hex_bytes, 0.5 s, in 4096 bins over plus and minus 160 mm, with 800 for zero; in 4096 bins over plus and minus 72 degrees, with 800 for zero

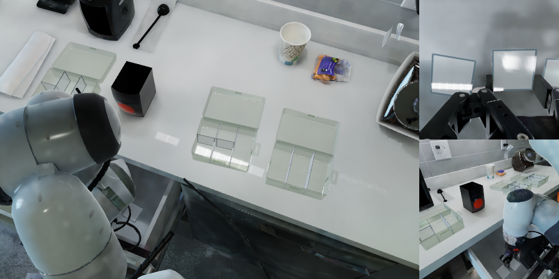R -302 1142 362, -1 100 1, -95 -1 31, 48. Camera 962, 0 89 45, 100 0 0

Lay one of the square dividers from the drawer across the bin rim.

82C80C136800800800E9F
